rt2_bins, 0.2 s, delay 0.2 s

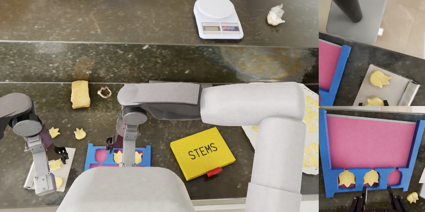R 354 51 66, 3 19 -98, -1 98 19, 40. L 322 245 44, -3 -4 -100, -29 96 -3, 43. Camera -7 11 846, 56 -11 -82, -6 -99 9

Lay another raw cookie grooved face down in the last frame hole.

0 129 127 134 158 124 131 109 131 118 134 106 142 142 108
